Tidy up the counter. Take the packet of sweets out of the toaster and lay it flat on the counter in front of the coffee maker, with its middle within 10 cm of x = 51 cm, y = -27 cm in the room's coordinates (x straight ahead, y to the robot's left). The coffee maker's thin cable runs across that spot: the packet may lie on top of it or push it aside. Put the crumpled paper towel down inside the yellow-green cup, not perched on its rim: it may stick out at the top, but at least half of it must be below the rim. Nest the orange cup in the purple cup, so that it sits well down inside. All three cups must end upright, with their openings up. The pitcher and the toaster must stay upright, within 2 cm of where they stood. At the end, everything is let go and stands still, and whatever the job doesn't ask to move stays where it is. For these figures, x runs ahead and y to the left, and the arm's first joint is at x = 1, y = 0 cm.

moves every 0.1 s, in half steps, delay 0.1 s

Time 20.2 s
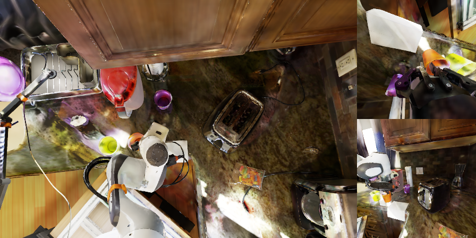C579 R462788284479595523407488465025e471658173

R498510512504502501486
R496504511504502501494
R496504511504502499490
R497504510504500499495
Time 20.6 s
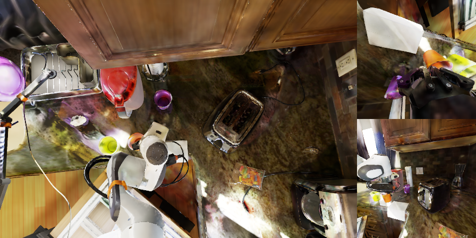C579 R462789284479595523407488466011e472657176

R495504509504502501488
R495506509504500501492
R496500507504502501492
R498494506504502501492
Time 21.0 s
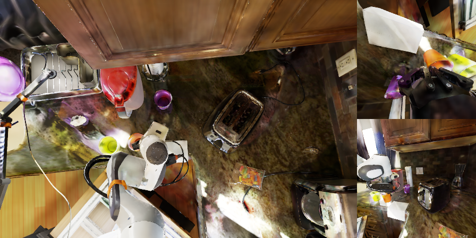C579 R462789284479595523407488466007e471657177

R501462509504504501492
R506432513504508501492
R517404520504518501492
R527384526504528501492
